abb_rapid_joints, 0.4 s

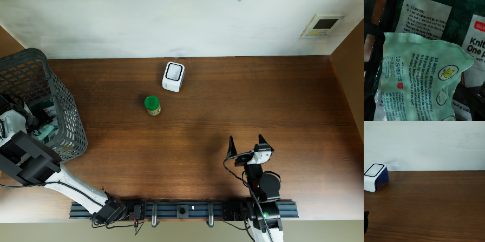R joints 4 1 1 -5 0 4, 244 -227 186, 99 9 -7, 9 -99 -6, 100. L joints 46 130 104 -43 -6 4, 346 645 62, 18 33 -93, 71 -70 -11, 87. Camera 49 -7 860, 37 1 -93, 0 -100 -2
T_ROB_R: MoveAbsJ [4.4,0.6,1.2,-5.0,0.4,3.6], vmax, fine, tool0;
T_ROB_R: g_MoveTo 100.1;
T_ROB_L: MoveAbsJ [46.2,129.5,104.5,-43.3,-5.7,3.9], vmax, fine, tool0;
T_ROB_L: g_MoveTo 87.1;

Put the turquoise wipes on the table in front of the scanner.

T_ROB_L: MoveAbsJ [46.2,129.6,104.4,-43.1,-5.5,4.0], vmax, fine, tool0;
T_ROB_L: g_MoveTo 83.5;
